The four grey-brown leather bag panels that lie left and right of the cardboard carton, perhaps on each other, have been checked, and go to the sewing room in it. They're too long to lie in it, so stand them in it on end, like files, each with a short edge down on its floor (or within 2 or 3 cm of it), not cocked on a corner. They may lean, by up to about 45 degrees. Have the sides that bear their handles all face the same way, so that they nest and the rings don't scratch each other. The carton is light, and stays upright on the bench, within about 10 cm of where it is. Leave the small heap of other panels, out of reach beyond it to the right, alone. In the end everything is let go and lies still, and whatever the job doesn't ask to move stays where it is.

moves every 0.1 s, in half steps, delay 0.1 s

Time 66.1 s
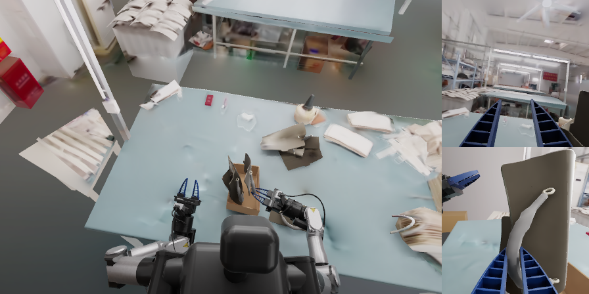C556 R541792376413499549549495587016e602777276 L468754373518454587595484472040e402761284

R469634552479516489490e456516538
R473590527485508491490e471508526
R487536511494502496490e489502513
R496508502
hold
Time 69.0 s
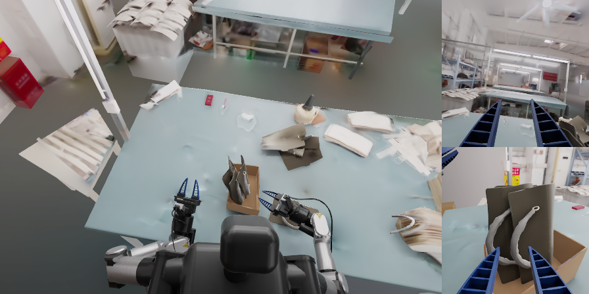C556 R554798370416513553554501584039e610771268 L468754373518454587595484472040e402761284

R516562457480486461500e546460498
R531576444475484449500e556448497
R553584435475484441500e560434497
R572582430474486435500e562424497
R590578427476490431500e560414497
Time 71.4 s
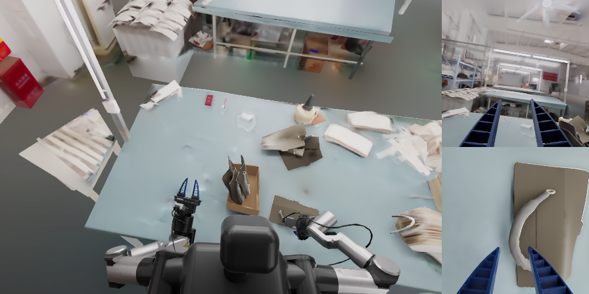C556 R603832338490597524529480593039e635730269 L468754373518454587595484472040e402761284

R498530506
R494528504
R498522504
R500516504
R500514502
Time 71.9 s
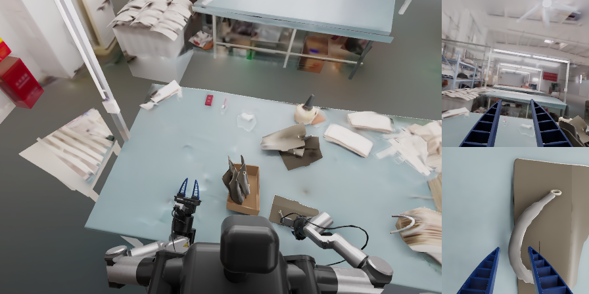C556 R603838339491597524529479593039e633737270 L468754373518454587595484472040e402761284

R500512502
R498512502
R498512502
R500512502
R500512502
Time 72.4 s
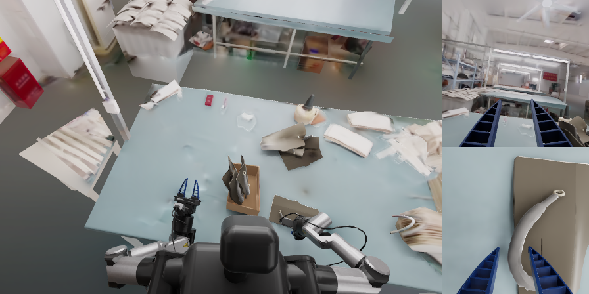C556 R603840340491597524529479593039e632739271 L468754373518454587595484472040e402761284

R500508502
R498504500500500500461
R500500500500500500461
R500500500500500500474
R500500500500500500485
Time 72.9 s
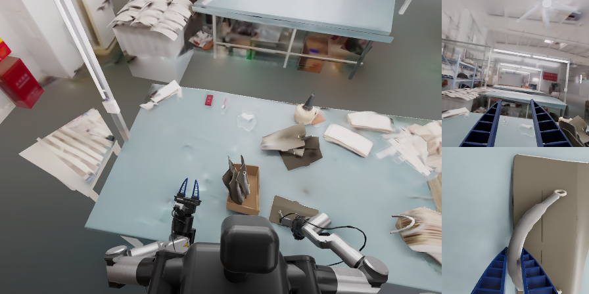C556 R603841340492597525529479593016e632740271 L468754373518454587595484472040e402761284

R500500500498500500485
R500500500498500500485
hold
hold
hold
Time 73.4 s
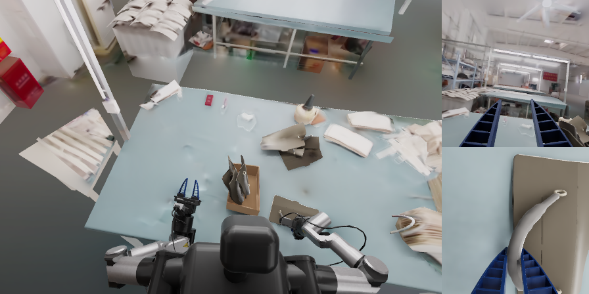C556 R603841340492597524529479593016e633739270 L468754373518454587595484472040e402761284

hold
R497484490502498504490
R497466482506498508490
R495438474509496512490
R488420469511494515490
R477406475513490521490
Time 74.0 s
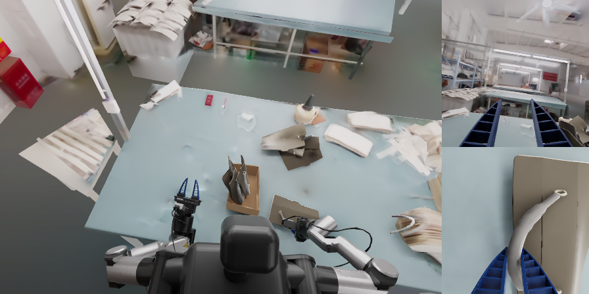C556 R600830337482594530529476593016e634724269 L468754373518454587595484472040e402761284

R467404476511490525490
R459412490511492523490
R473456489503490514490e471402560
R468452492503488520490
R441432519508490536490
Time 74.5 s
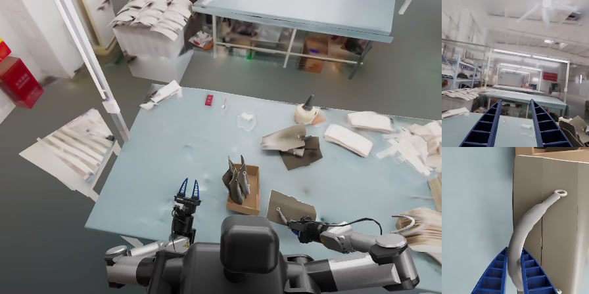C556 R594814333466587534528475593016e631694277 L468754373518454587595484472040e402761284

R420408540514486545490e504502468
R401396555519484555490e507512480
R382380574524482565490e510522491
R400396572523486555490e508522498
R404396579525486553490e508530508
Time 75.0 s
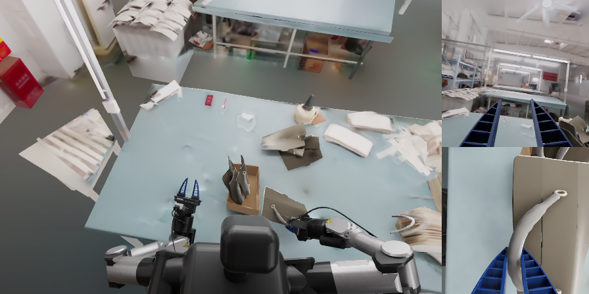C556 R580802338442574534526478594016e632696274 L468754373518454587595484472040e402761284

R418410573520486545490
R433434556512488535490
R440444547508488534490
R444444545508488536490
R448448545508488536490
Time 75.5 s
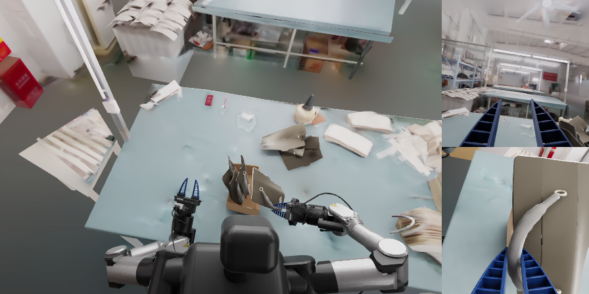C556 R562784352417545532524477594016e634708279 L468754373518454587595484472040e402761284

R454454539506488534490
R456456534502488534490
R464462530500488536490
R467468526500488536490
R479482519498490528490
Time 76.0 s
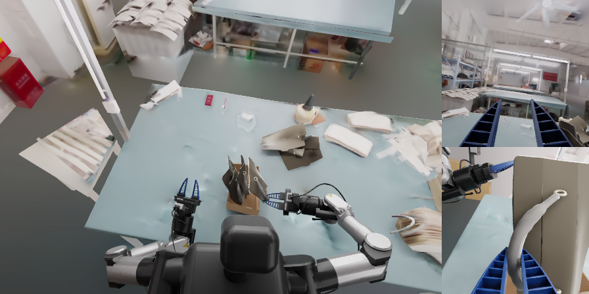C556 R552775359404516522519482597016e633724287 L468754373518454587595484472040e402761284

R487488513497492520490
R491494511497494516490e485546515
R490494509497496516490e485544513
R494494506499498512490
R494498504497496512490
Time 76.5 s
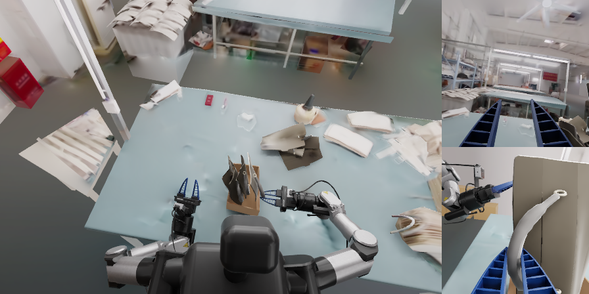C556 R549773360401502517516488598016e629736293 L468754373518454587595484472040e402761284

R492498504495494516490
R494500504495496512490
R498498504
R500496502
R498496500
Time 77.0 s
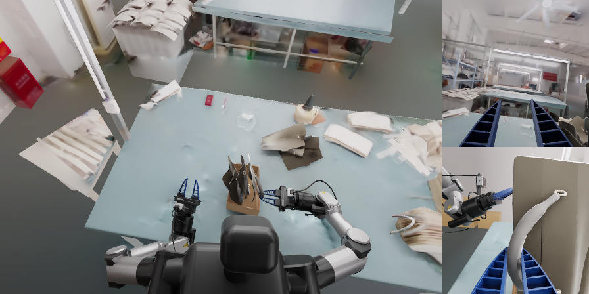C556 R548774361401496514514492599016e625742295 L468754373518454587595484472040e402761284

R500496500
R500496500
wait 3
R496520508500504500490e494514500
R491574525500514498490e478548499
R486642533496526494490e460584494
R481680525490532493490e447600485
R480674509487530491490e445592479
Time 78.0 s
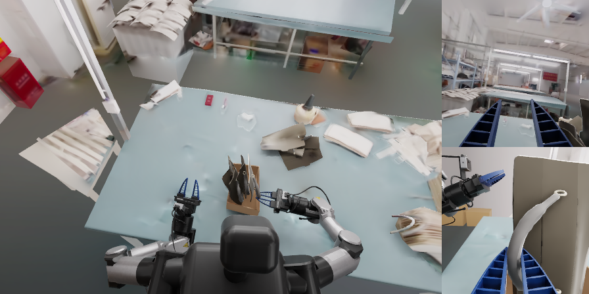C556 R545796367404499529529493595016e620751295 L468754373518454587595484472040e402761284

R484622499490520493490e459562482
R494552496496508498490e479528491
R500512500
hold
hold
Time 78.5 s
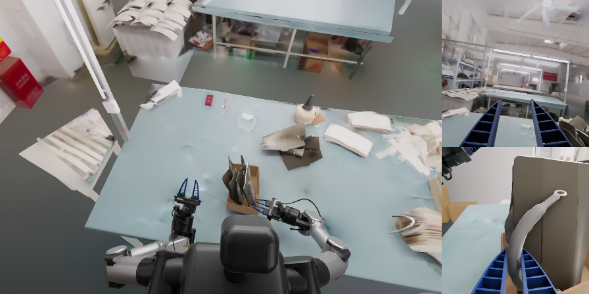C556 R543811367407503537537496593016e614762292 L468754373518454587595484472040e402761284

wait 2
R500502500500500498525
R500500500500500498525
R502500500500500500520
R502504498
hold
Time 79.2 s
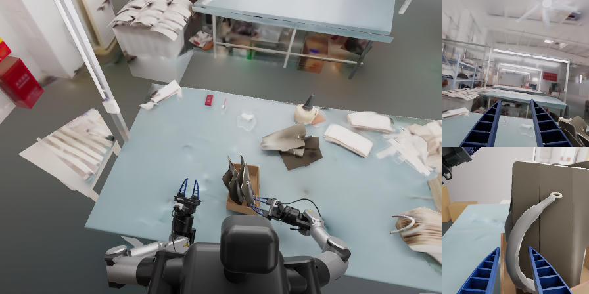C556 R543811367407503537537496593039e614762292 L468754373518454587595484472040e402761284

hold
hold
R518498493
R535494484
R559476479
R569456474
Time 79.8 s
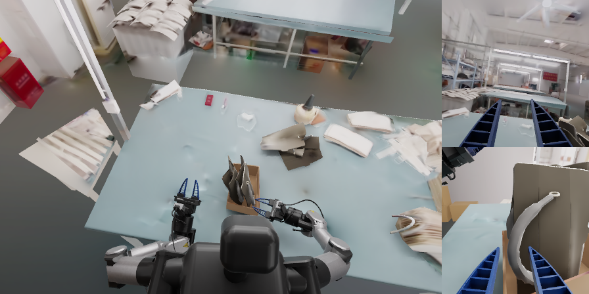C556 R549810364407503537537496593039e617759290 L468754373518454587595484472040e402761284

R553440481
R533434488
R514456495
R506484498
hold
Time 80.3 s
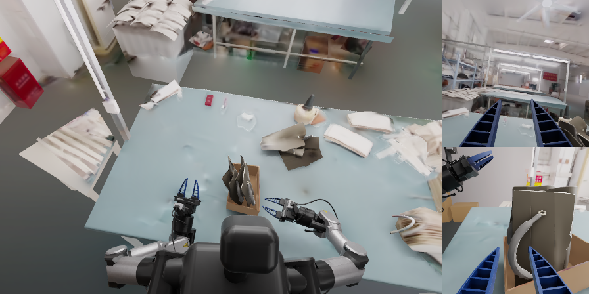C556 R557799361407503537537495593039e625751285 L468754373518454587595484472040e402761284

hold
hold
hold
hold
hold
